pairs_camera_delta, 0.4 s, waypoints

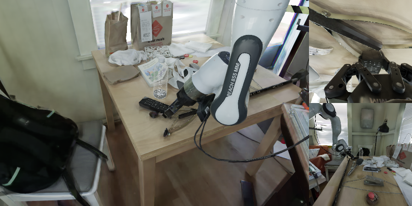R 60 36 812, -46 48 75, -55 52 -66, 55. Camera 557, 2 -77 -63

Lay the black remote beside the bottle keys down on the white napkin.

position x=+7 y=-47 z=-30 rotation rx=-0.1 ry=-3.4 rz=-6.7 grip=-40
